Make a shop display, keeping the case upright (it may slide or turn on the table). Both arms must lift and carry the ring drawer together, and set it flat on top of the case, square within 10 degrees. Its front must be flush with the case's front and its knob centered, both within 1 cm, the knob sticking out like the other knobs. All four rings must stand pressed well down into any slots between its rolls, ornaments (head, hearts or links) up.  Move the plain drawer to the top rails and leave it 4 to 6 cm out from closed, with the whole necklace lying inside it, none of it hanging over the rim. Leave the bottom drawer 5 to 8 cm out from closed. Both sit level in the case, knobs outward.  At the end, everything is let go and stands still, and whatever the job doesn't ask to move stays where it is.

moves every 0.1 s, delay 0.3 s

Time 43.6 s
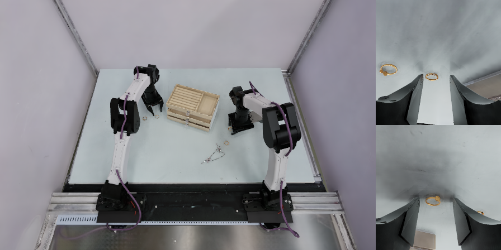C559 R553734387513599501514499401049 L454732412500600501587500549038

R499502503501499500464 L501500500502499500500
R499501503501499500464 L501501501503499500500
R499501503501499500473 L500502496
R499501503501499500492 L499500494
R499501503501499500493 L499499495502500500500
R499501503501499499493 L500499497
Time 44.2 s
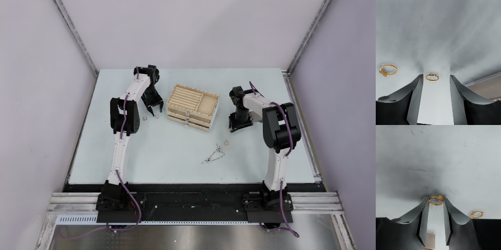C559 R553734387513599501515499401021 L454733412500600500587500549038

R501501498498500499490
R502501493496500498490 L500503499
R501491495497496499490
R501481497498493499490
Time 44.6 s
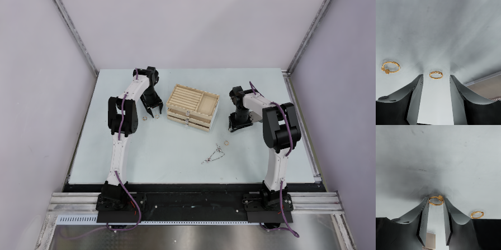C559 R553734387513599502515500401021 L454733410500600501587500549038

R499476502500484499490
R498471505502476499490
R498475508503470500490
R498480507503467499490
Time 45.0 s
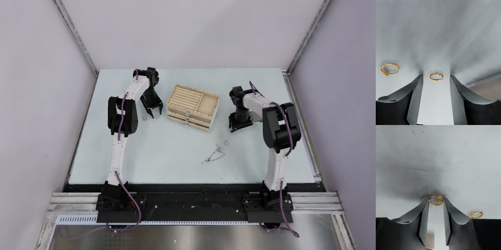C559 R553734387513599501518499402021 L454734409500600501587500549038

R498486508504471499490
R497490511505476500490
R497498509504484500490
R498506504502490500490
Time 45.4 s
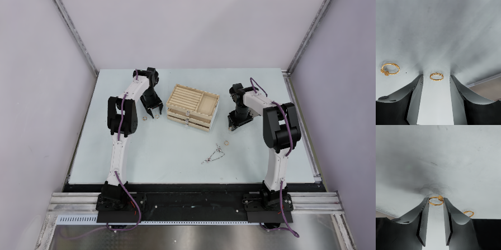C559 R552731388512599504541499409021 L454734409500600502587499549038

R498508501500494500490
R499509496498496499490
R499505496498497499490
R499500497
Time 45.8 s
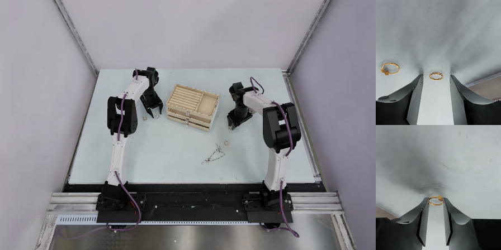C559 R552732390511599509553502415021 L454734410500600502587499549038

R499499498499498500518
R499498498499498500518
R500499492497498499515
R505499482493498497500
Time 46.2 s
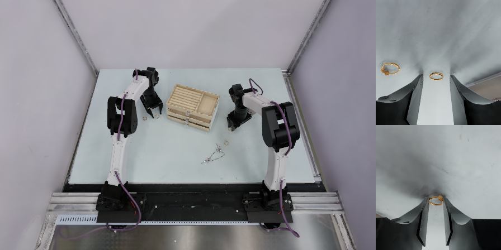C559 R552734389511599508554501416022 L454734410500600502587499549038

R503489486494502498500
R501479489494506498500
R500474491495516501500
R498469500499526503500
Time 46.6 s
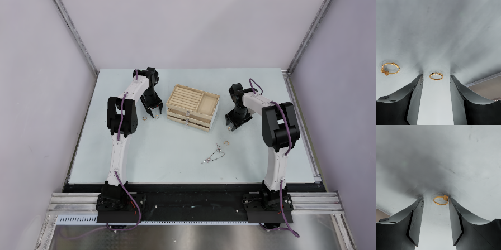C559 R551734391509599511554504416037 L454734410500600502587499549038

R499472504501536506500
R500475503501543508500
R502478503502544509500
R502480502503543509500
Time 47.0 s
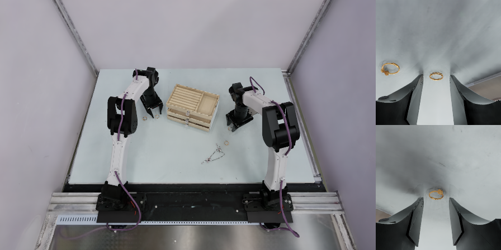C559 R552732389510599505547500412037 L454734410500600502587499549038

R502486496502535507500
R502491494502528506500
R501496494501518504500
R500498495501512503500
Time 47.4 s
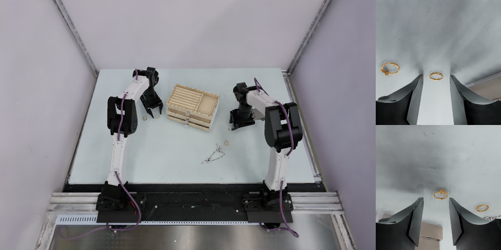C559 R553731390506600501507501400037 L454734410500600502587499549038

R498493499502507503500
R497489501502505503500
R498488501502503502500
R498488500502503502500
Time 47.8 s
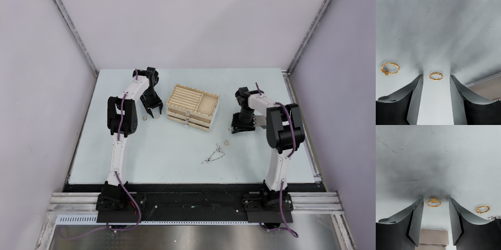C559 R555734387505600498490498400037 L454734410500600502587499549038

R498488500501503502500
R498488499501503502500
R499488499
R499489499
